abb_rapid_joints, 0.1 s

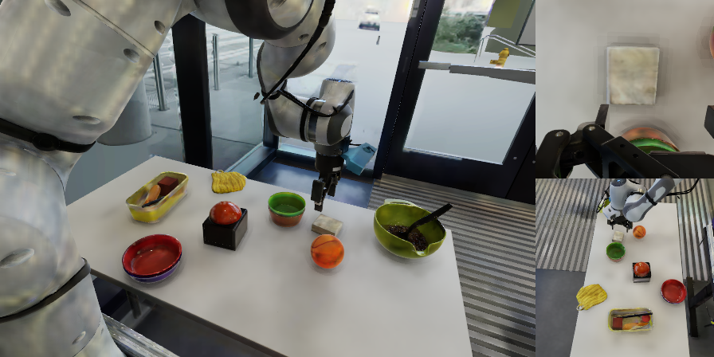R joints -34 36 17 -105 -18 142 -88, 611 -211 107, 1 -4 -100, -99 16 -2, 87. Camera -116 -325 599, 80 32 -50, 39 -92 3
MoveAbsJ [-34.2,36.5,16.7,-105.0,-17.8,142.4,-88.1], vmax, fine, tool0;
g_MoveTo 87.3;

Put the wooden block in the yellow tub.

MoveAbsJ [-35.0,43.3,16.9,-98.3,-16.8,140.9,-90.8], vmax, fine, tool0;
g_MoveTo 87.0;
